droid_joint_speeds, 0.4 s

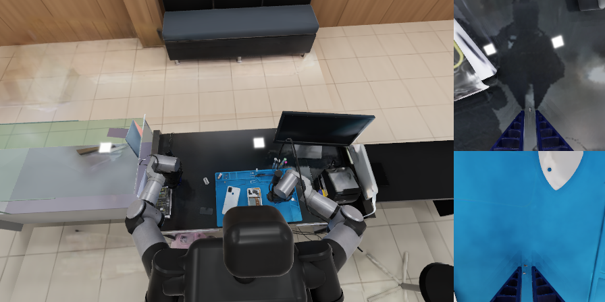R joints -37 -52 46 -103 -56 85 -41, 305 -238 16, 1 0 -100, 0 -100 0, 12. L joints -52 42 -37 -53 61 80 6, 445 302 13, 0 0 -100, 94 -34 0, 13. Camera 30 36 1225, 45 -1 -89, -5 -100 -1

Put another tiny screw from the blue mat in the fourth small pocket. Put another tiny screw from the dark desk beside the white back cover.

[0.00, 0.01, 0.01, 0.02, 0.01, -0.01, -0.01, 0.87, 0.00, -0.01, 0.00, 0.02, 0.00, -0.02, 0.01, 0.87]
